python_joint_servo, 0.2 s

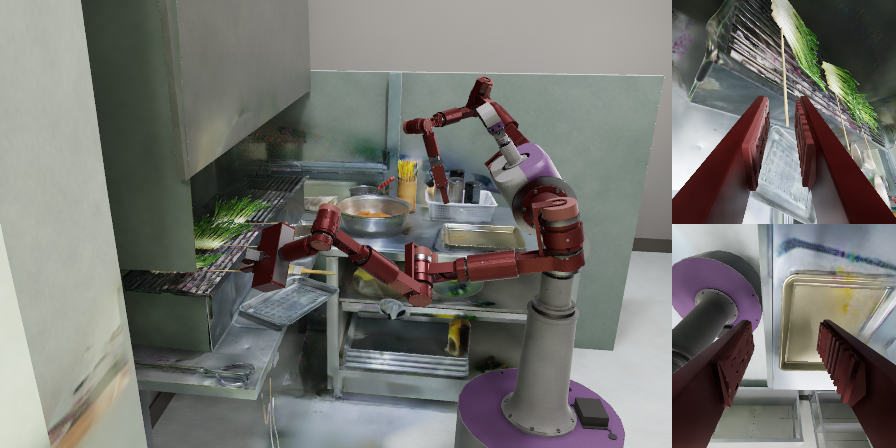R joints 79 32 -32 -115 126 98 50, 339 -413 207, -30 -1 -95, 2 -100 1, 42. L joints -20 98 -121 -66 -11 91 -7, 910 403 257, 74 -49 -45, -5 -71 70, 16. Base. Camera 518 1798 897, 10 -93 -34, -99 -11 0
right.servo_j([1.372, 0.567, -0.566, -2.012, 2.196, 1.715, 0.869])
right.gripper.move(0.042)
left.servo_j([-0.351, 1.715, -2.115, -1.149, -0.185, 1.581, -0.128])
left.gripper.move(0.016)
base.move(0.000, 0.000, 0.000)

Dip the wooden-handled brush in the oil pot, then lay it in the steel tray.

right.gripper.move(0.041)
left.servo_j([-0.342, 1.705, -2.111, -1.223, -0.196, 1.649, -0.138])
base.move(0.000, 0.000, 0.002)
